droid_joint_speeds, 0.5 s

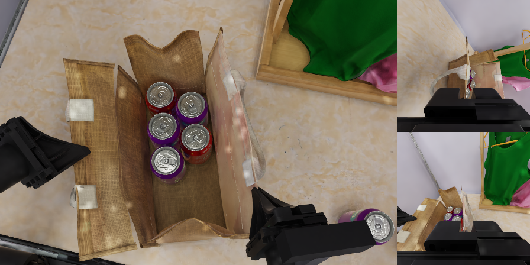R joints 63 54 48 -15 38 27, 217 -72 249, 88 37 -29, 32 -92 -21, 1. L joints 2 42 43 -37 24 -48, 228 212 207, 74 -39 -54, 24 -60 76, 2. Camera 147 -3 762, 27 6 -96, 22 -98 0

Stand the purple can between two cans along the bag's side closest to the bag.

[-0.01, 0.00, 0.01, 0.00, -0.01, 0.00, 0.43, 0.00, 0.00, 0.00, 0.00, 0.00, 0.00, 1.00]
